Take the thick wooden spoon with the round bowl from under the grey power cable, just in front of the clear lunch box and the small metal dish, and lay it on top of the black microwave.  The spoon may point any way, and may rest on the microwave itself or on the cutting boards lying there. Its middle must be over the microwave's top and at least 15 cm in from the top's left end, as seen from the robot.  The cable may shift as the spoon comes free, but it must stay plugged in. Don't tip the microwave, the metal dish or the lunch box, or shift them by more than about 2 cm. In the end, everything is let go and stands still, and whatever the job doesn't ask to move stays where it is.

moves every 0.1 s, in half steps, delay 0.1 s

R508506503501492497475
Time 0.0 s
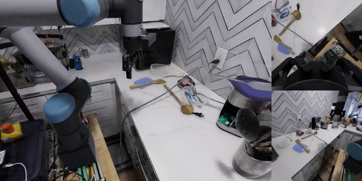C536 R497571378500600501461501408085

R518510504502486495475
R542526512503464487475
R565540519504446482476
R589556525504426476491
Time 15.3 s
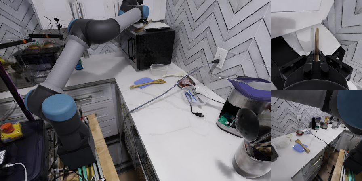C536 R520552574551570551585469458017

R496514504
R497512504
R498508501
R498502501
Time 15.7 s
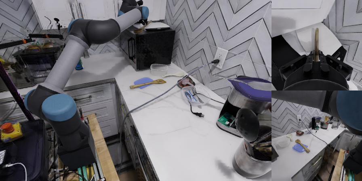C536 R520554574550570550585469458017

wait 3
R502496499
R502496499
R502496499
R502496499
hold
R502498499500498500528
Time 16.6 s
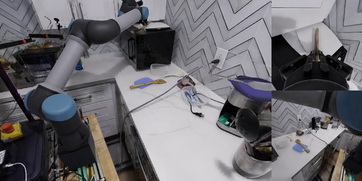C536 R520554574550570550585469458017

R500498500500498500528
R499498498500498500528
R501496497500500500528
R496488493500500500518
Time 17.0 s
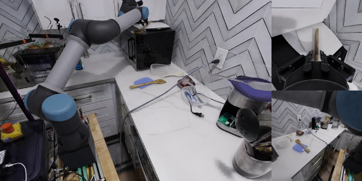C536 R520554574550570550586469458043

R492478488
R476446474
R462418461
R450394449
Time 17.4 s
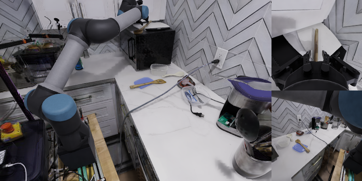C536 R519551573550570550586469458045

R440378443
R445392449
R454410458
R468438471
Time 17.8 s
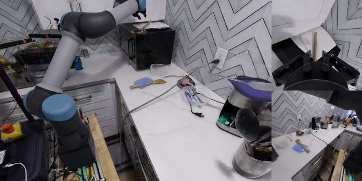C536 R513538567550570550586469458045

R478462482
R486480489
R490490494
R492494497
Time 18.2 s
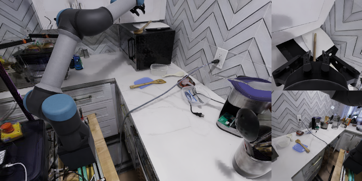C536 R511533564550570551586469458045

R493496499
R495498498
R496498500
hold
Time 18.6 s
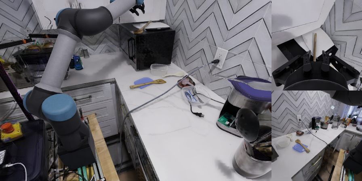C536 R510532564550570550585469458045

hold
hold
hold
hold
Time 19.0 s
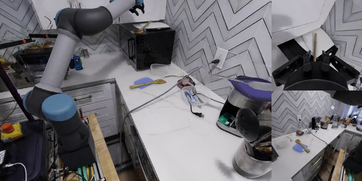C536 R510532564550570550585469458045

hold
hold
hold
hold
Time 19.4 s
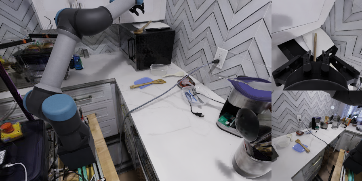C536 R510532564550570550585469458045

hold
hold
hold
hold
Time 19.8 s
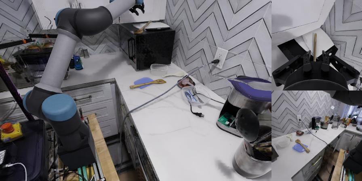C536 R510532564550570550585469458045

R503504501
R503504501
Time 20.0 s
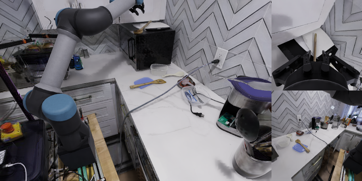C536 R510532564550570550585469458045

done
